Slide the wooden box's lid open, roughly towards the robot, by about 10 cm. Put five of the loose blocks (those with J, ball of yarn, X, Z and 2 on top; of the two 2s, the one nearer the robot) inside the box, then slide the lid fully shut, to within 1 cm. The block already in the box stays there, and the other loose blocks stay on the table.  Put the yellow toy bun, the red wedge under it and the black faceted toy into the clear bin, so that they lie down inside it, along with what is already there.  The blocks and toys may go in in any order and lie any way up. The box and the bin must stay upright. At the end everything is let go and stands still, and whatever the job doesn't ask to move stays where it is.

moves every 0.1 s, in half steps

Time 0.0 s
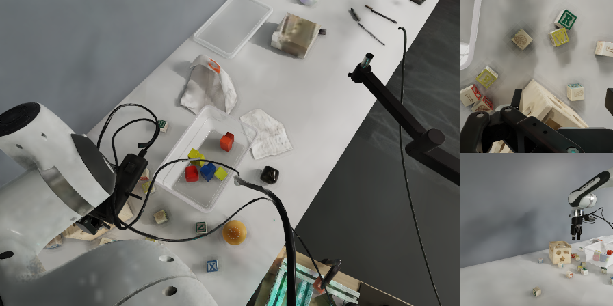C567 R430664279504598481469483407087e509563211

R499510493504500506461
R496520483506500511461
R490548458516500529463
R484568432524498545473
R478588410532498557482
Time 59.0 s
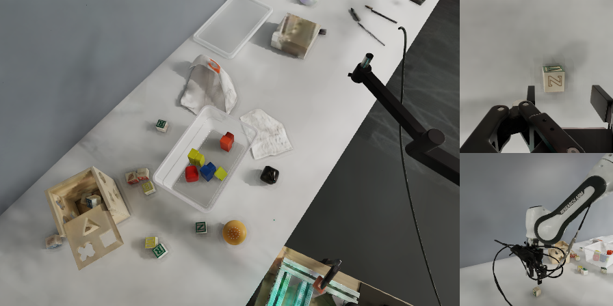C567 R392691184500600500414500552062e494566187

R506498502
R506498502
R506498502
R506498502
R506498502
R506498502
R505520504501496498500
R505540504501494498500
R504564506500492500500
R499580506500492500500
R496582505499492502500
R493576506498492504500
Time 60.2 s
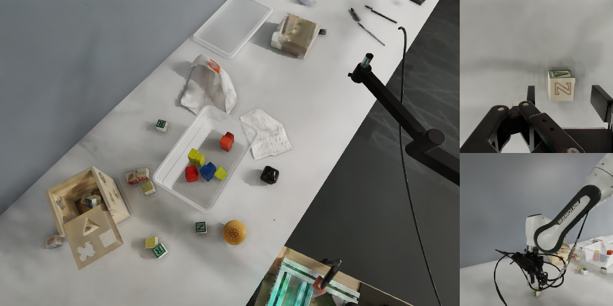C567 R393701184503600500414502550062e490569187

R491554505498494504460
R492534503498494506460
R492516503498496506460
R492506503498496506460
R494502504498496506460
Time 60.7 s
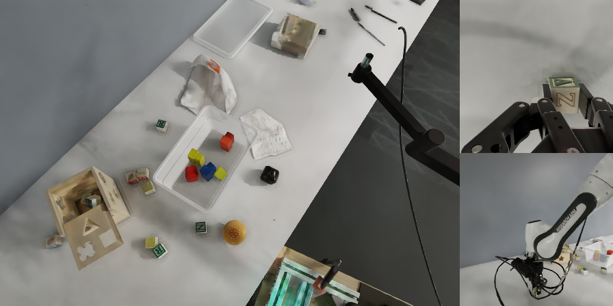C567 R393707184503600501413502550031e486571186

R494502504498496506468
R494486504498496506471
R497470503497496503471
R503434519498494504471
R505400533499490506490
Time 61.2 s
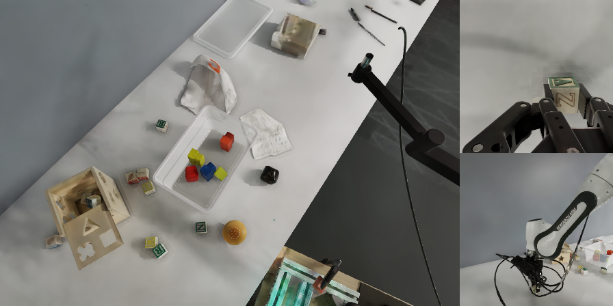C567 R391704186500600501412500548030e488570187

R514376574502486510490
R523366612506482511490
R535374646508480512490
R541388662510478511490
R542404664510478511490
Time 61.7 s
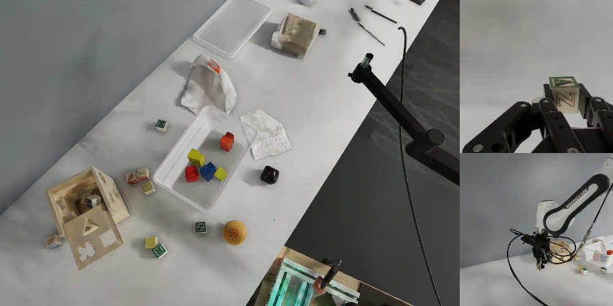C567 R390682208490599503409489539030e501563192

R541416663510476511490
R534428663510476511490
R529434665510476511490
R522442666512476512490
R510448668512476514490
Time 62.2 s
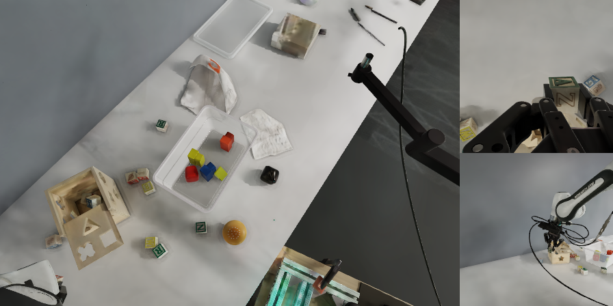C567 R395670242481598508405480525030e509560198

R501456670512478514490
R494464671510480513490
R484484674510480511490
R474504676511482509490
R466534660510484507490
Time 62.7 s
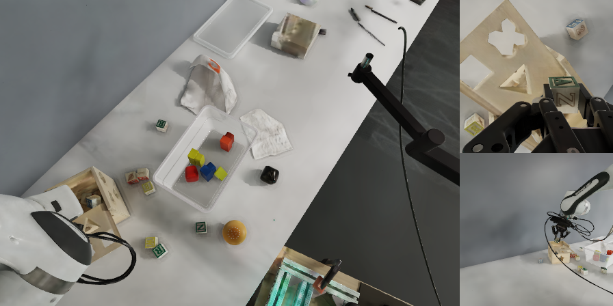C567 R397664273472595512405471513030e507562203

R460556644511486505490
R457574610509488504490
R458580582507490503490
R460578552506492502490
R462570534504494502490
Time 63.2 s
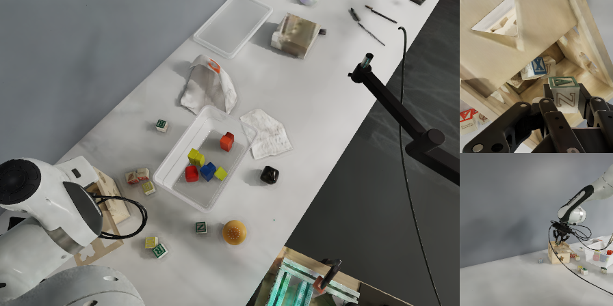C567 R394677290470594514405469506030e495569210

R464562522
R469558517
R471552516
R476548516
R479532513
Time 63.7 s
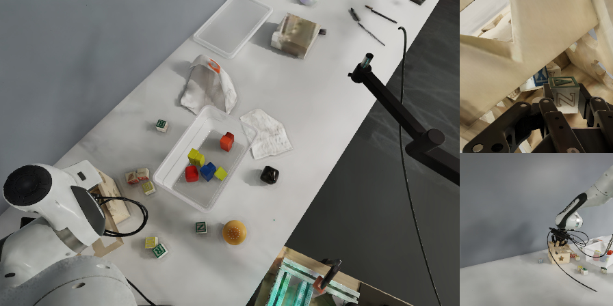C567 R391687292470594514405469505030e489574213

R482518512
R485506509
R486500507
R486498507
R489500506
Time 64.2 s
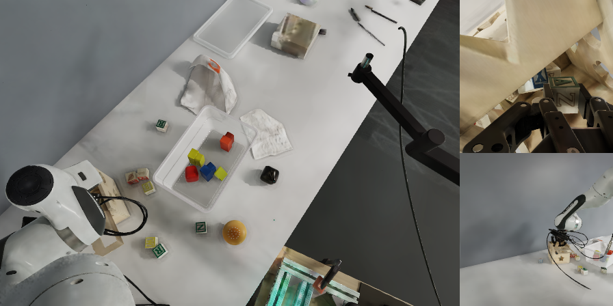C567 R390688293470594514405469505030e487575214

R491502507
R494504504
R497504503
hold
hold
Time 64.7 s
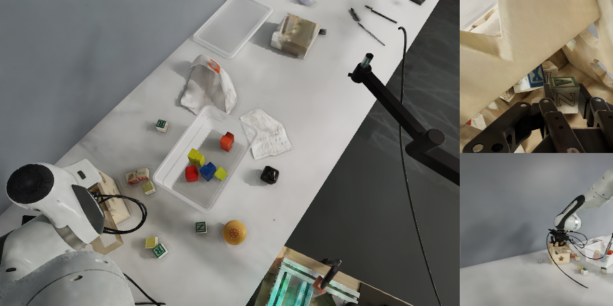C567 R389689293469594514405468505030e487576214

hold
hold
hold
R501498498500500500514
R501496498500500500510
R501496498500500500510
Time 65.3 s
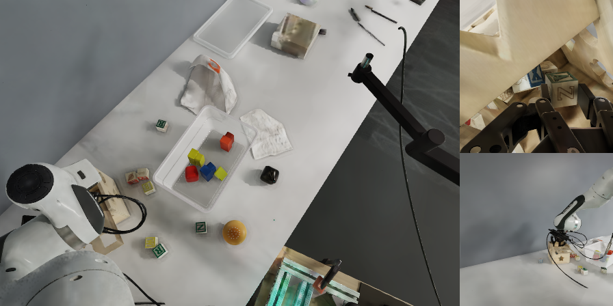C567 R388689293469594514405468505038e487576214

hold
R506482496
R509464495
R515436491
R523414488
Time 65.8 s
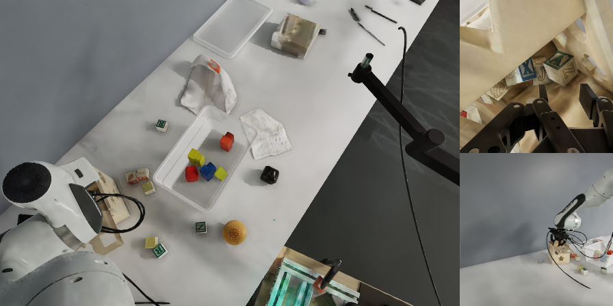C567 R387685294467593515406466504040e488575214

R538400468495502491460
R552394450492504483460
R575402408488508477463
R592410372486510472472
R614438342485512469482
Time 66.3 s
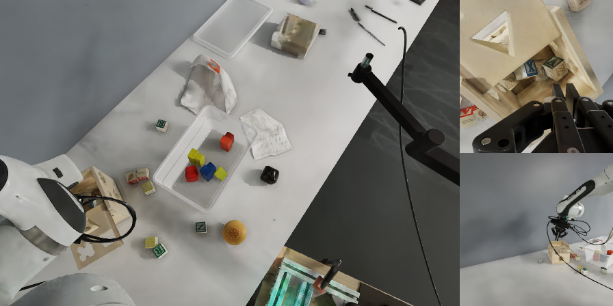C567 R394667284475596511403475506005e499567208

R629460327485512469491
R641494325486514472500
R646520328486512472500
R638558346488512473500
R627582361490512474500
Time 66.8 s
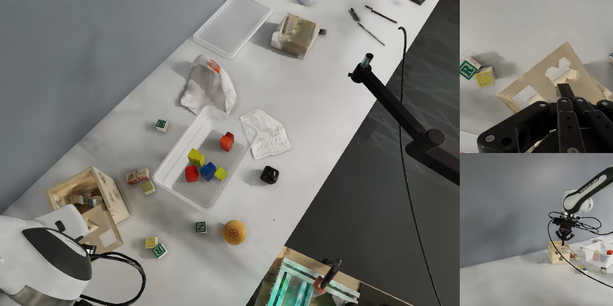C567 R412668255491600502401491512000e515559200

R596586409494510478500
R567580446496510483500
R526552500500508489500
R494532539502506494500
R471518568502506496500
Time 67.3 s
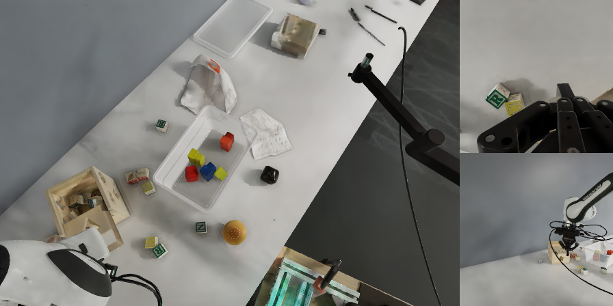C567 R420679247499600499401500514000e515559199

R458512588502506496500
R450510596
R449510598
R452510590
R455510583499500493500
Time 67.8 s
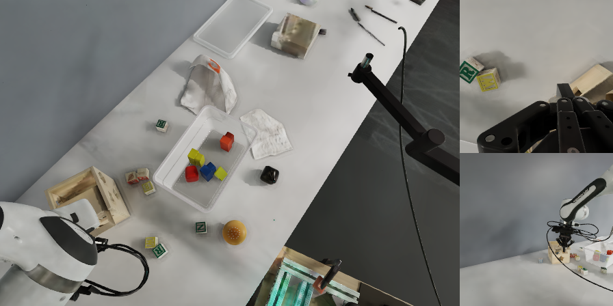C567 R411680263498600500401498516000e504563204

R464508567499500493500
R474508556499500493500
R485506535499500493500
R495504522498500495500
R502502512
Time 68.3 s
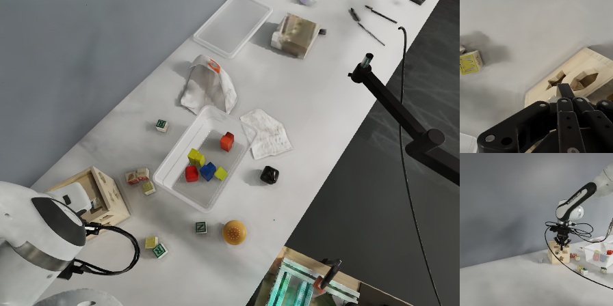C567 R406681270498600501401498515000e497567207

R506500507498502495500
R508500506498502495500
R509500504498502495500
R507502503
R504502502
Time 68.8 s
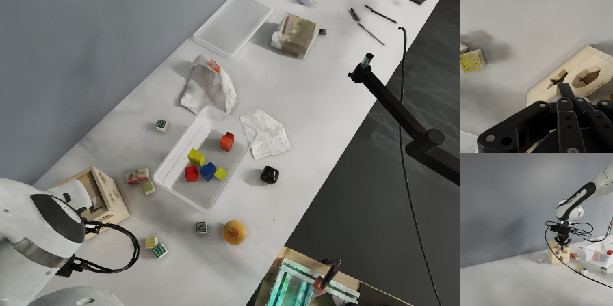C567 R407681271500600500401500516000e497567207

hold
hold
hold
hold
hold
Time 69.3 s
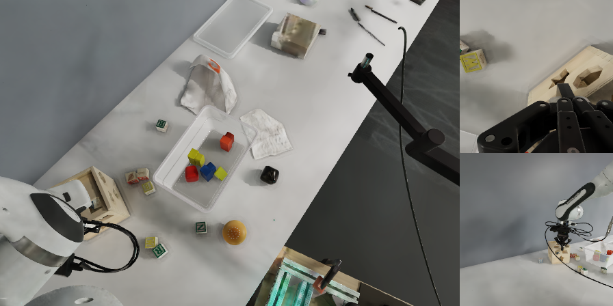C567 R407681271501600499401501516000e496567207

R504484491
R509466484
R532442470500498500540
R559420458498496499540
R617428457496492500540
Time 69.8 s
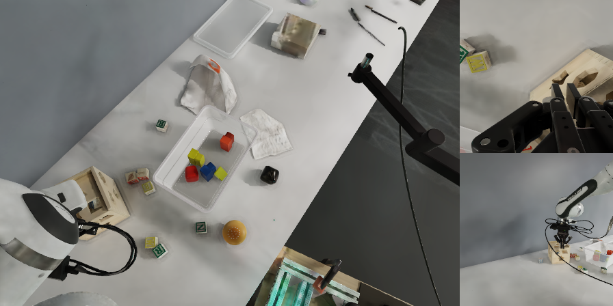C567 R409675269501600498401501515016e500566206

R670446460496490500540
R710480468493484501540
R728506472492482503540
R728528476492480503540
R720540480493480506540
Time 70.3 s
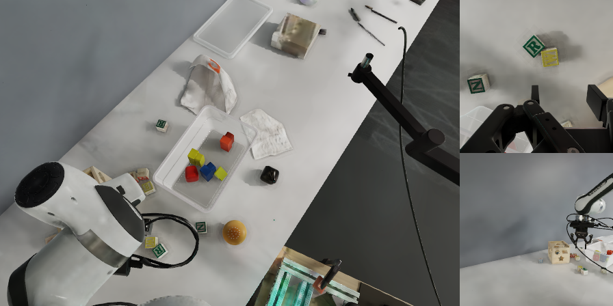C567 R443674268504600491400504507059e522558202

R709550486495478507532
R701554489496478509524
R695556493497480507515
R690558495499482508507
R680554497501484509500
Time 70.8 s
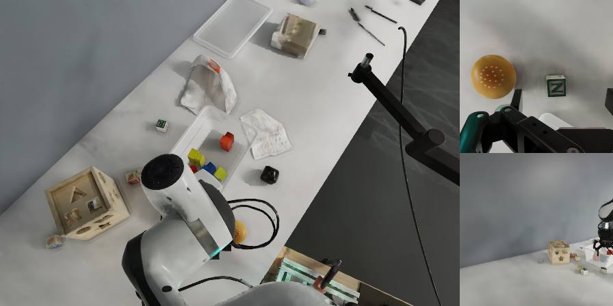C567 R481685270505599484400504497087e538557198

R671552498502484510500
R631538493505488509500
R594526490506490507500
R546512489508492508500
R516504489508492506500
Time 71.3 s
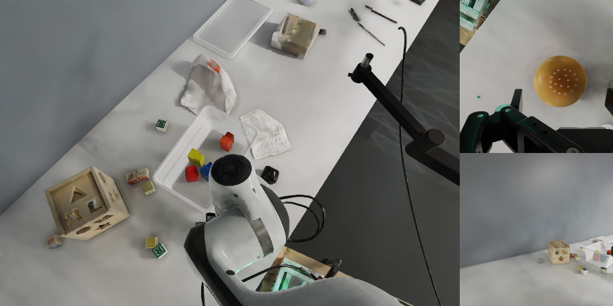C567 R503692271503598482400502493087e545558195

R501500492508494506500
R501498494509494504500
R501498494509496504500
R501498494507496503500
R499498491507496503500
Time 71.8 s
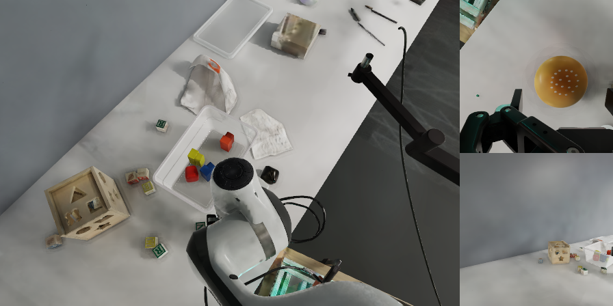C567 R503692270503599484400501491087e547558194

R501496494
R500496496
hold
hold
hold
